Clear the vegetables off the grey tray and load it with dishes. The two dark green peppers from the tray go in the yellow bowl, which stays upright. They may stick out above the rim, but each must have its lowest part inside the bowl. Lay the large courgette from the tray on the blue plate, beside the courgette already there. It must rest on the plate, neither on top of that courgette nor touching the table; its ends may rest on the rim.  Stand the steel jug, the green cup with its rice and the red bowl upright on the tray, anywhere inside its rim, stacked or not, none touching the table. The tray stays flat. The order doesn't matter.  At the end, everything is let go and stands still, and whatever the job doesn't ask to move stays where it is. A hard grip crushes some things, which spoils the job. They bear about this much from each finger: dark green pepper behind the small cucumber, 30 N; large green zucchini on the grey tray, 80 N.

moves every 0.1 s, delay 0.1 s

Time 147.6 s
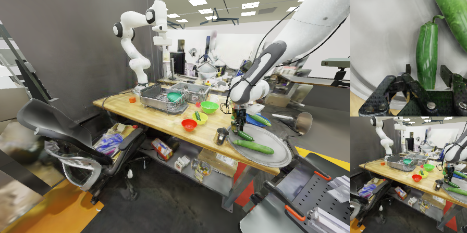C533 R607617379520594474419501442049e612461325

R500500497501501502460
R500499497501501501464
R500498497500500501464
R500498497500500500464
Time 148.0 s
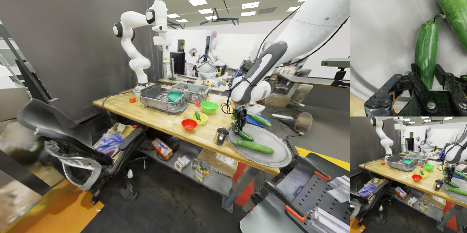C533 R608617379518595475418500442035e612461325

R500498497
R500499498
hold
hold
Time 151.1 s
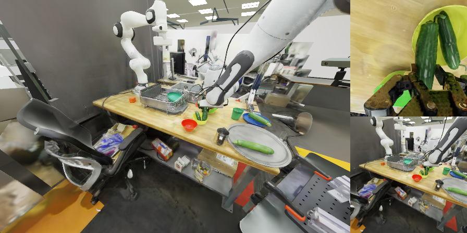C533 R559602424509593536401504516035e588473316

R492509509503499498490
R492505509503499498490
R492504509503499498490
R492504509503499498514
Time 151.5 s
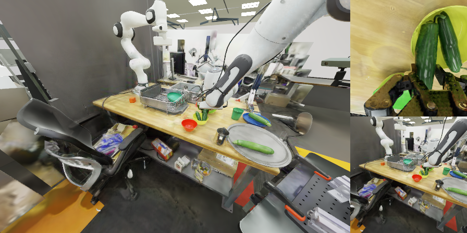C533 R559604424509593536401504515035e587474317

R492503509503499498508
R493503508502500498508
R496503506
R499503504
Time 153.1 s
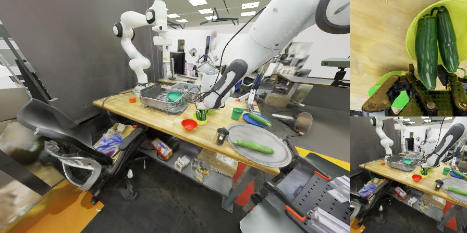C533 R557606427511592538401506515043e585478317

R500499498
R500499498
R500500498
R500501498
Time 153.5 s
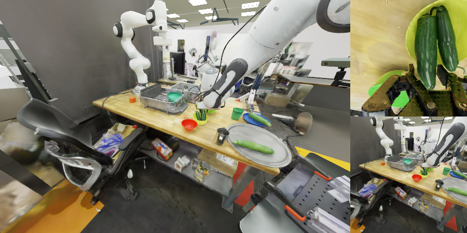C533 R557605427511592538401506516043e585477317

R500501498
R500501498
R500501498
R501501498
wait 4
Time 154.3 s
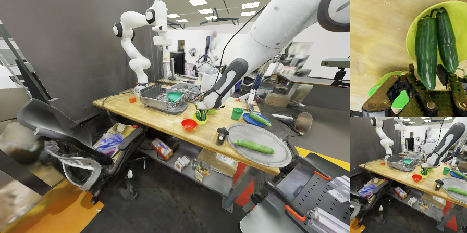C533 R557605426511592538401506516043e585477317

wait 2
R499490499
R498481496
R499459491
R501441485498499500500
R517426483495500499492
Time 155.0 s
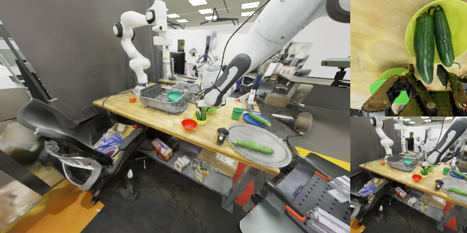C533 R557600426510592538401504515043e587473315

R533417483491500499492
R554420489489500499494
R567427493487500499500
R579442499485500500500
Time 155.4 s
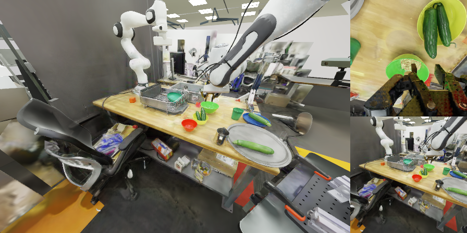C533 R565577424511594532401506516035e597457310

R583454503484500501500
R583473507484500502500
R581488510485500503500
R572515513486500502500
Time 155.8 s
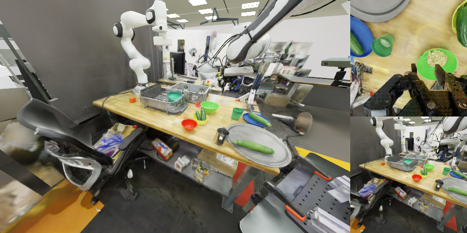C533 R593562425512598517402510516035e611448310

R564537517486500502500
R543556517488500502500
R525569519490500501500
R508564519493500500500
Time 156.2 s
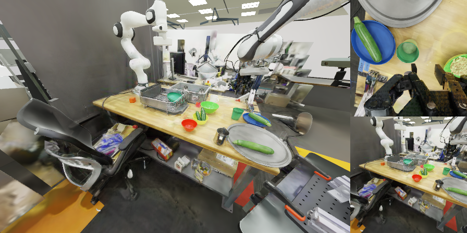C533 R615569426511599503402510516035e618450316

R497554518496500500500
R493534518
R493518519
R495508519
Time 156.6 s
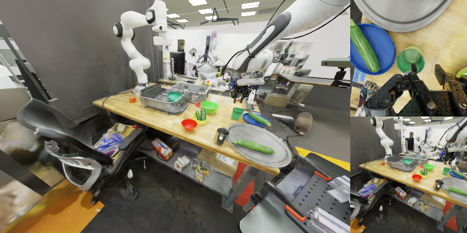C533 R617584426512599497402512515035e616458324

R496504517
R497505516
R497506514
R498507512
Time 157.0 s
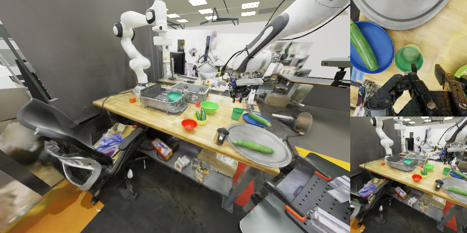C533 R616583428511599498402511515035e616459325

R499506509
R500504506
R500501503
hold
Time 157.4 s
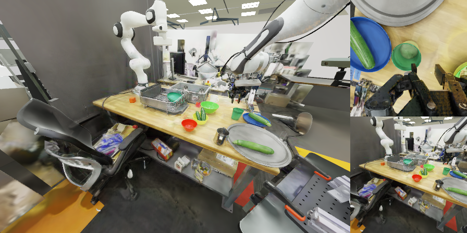C533 R615586430510599498402511515035e615461326

R501498499
R501498498
R501498497
R500498497
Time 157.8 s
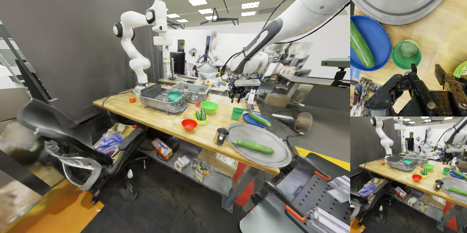C533 R616586431511599499402511515035e615462327

R500498497
R500499497
R499499497
R499499497
R499499497
R500499497
R500499497
R500499497
R500499497
R500499497
R501505497
R501512497
R502525498
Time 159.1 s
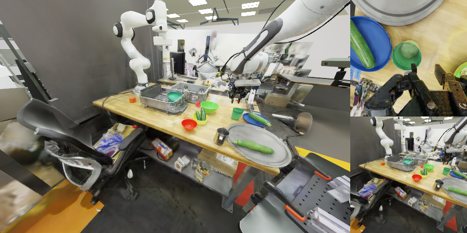C533 R616586430511599498402511515035e615462327

R503536500
R503543504
R503547508
R502543510
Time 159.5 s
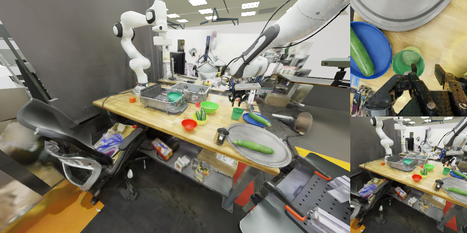C533 R617593427511599496402512516035e614464328

R501538511503499501500
R501529512503499501500
R500522514503499502500
R499515515503499502500
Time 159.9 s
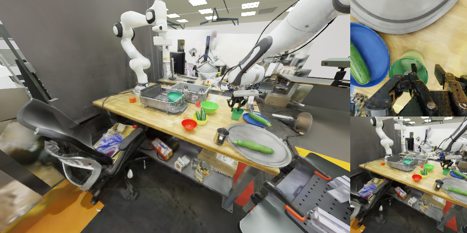C533 R618602426512599495402513515035e613468331

R498511515503499502500
R498509516503500502500
R497509516503500502500
R497510515503500502464
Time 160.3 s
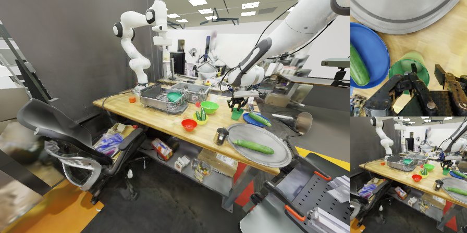C533 R618603426512599495402512515035e613469331

R498510515503499501464
R499510513503499501467
R500508509502500500476
R500504505501500500485
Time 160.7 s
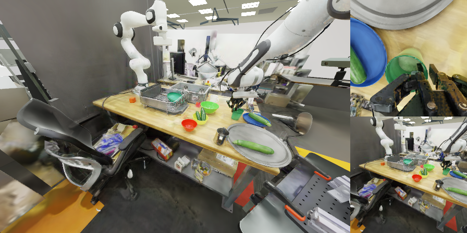C533 R618605429510599498402511515010e614471332

R499501502500500500493
R500501499500500500494
R500501498500500500494
R500501498
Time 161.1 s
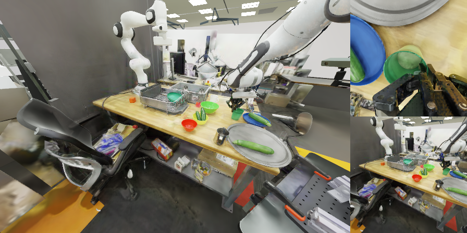C533 R618605430510599498402510515006e614471333

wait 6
R500493498
R500485498
R503470486
R507455475
R513447451
R519443431
R523450413
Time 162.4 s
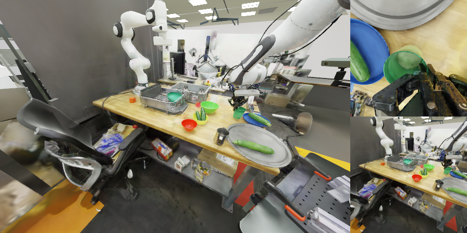C533 R619599426510600499402510515006e615465329

R524458403
R524470399
R523479399
R520491408
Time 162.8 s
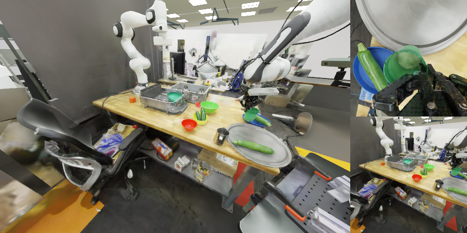C533 R626591404511599498402511514006e619449316

R516499416
R511511437
R507520455
R503523474
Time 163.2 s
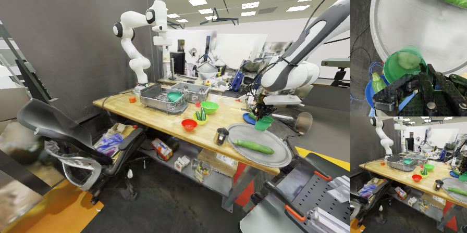C533 R632594382511599498402511513006e623442308

R500524488
R501520497
R503516501
R504508503
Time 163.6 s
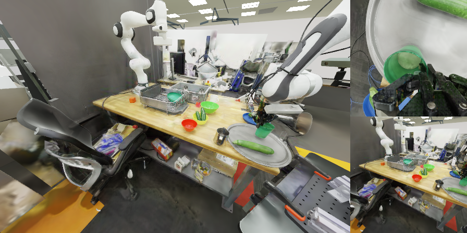C533 R632602376511599498402511514006e621444310

R503502505
R502497506
R502497506
R502497505500501501522
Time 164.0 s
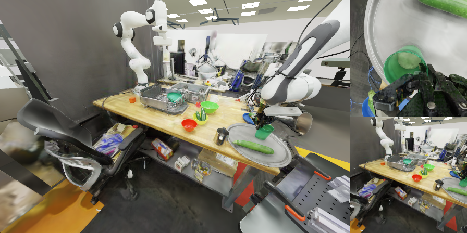C533 R632604376511599498402511514006e621446312

R502496505500501501522
R502497504500501501522
R501497502500500500513
R500498500500500500505
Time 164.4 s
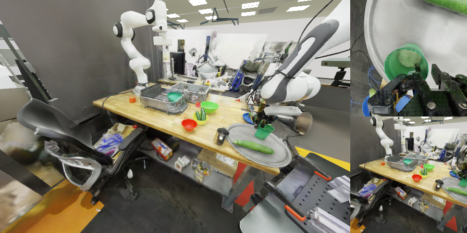C533 R633604377510599499402510515026e621446312

R499499499
R499499499
R499499499
R499499499
R499499499
R499499499
R499499499
R499499499
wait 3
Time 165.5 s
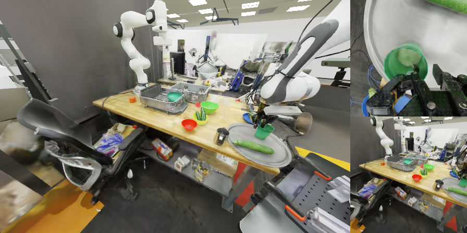C533 R632604378510599499402510515028e621446312

R501499499
R501499499
R501499499
hold
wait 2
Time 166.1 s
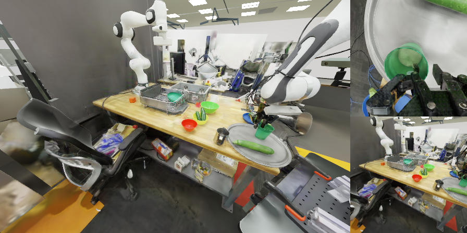C533 R632604378510599499402510515028e621446312

hold
R499490499
R499482500
R493466496499495501500
R487454491498490501500
R479459482495479502536
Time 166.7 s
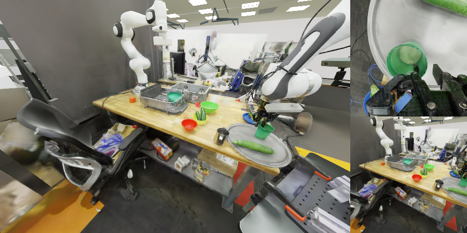C533 R632599378511599498401511512028e622443308

R473468473494470504536
R472481468492462504534
R474490468491459503525
R475495471491457501517
